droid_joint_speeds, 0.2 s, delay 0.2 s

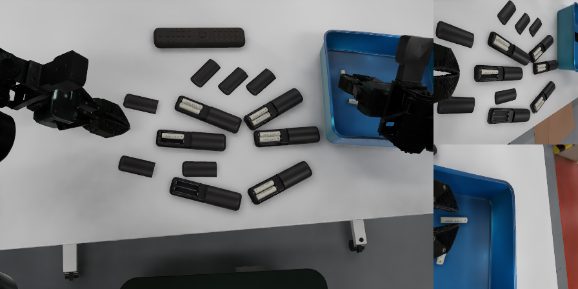R joints -27 -36 32 -95 -76 40 -44, 579 -215 44, 68 2 -73, -4 -100 -7, 18. L joints -46 44 -49 -49 17 -20 -82, 471 258 53, -7 -73 -68, -100 10 1, 0. Camera 161 220 872, 31 -16 -94, -6 -99 14

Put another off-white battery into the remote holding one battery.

[0.04, 0.05, 0.08, 0.16, 0.14, -0.12, 0.15, 0.80, 0.00, 0.00, 0.00, 0.00, 0.00, 0.00, 0.00, 1.00]
